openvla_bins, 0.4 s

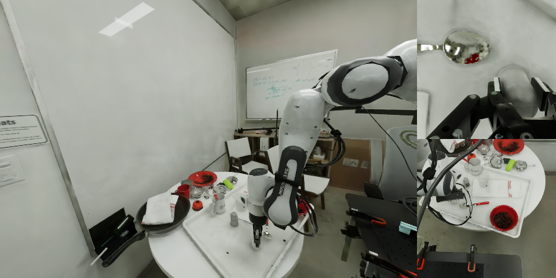R 220 457 639, 6 97 24, -36 25 -90, 37. Camera 654, -7 -97 -24

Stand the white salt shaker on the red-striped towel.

127 103 126 128 128 127 0
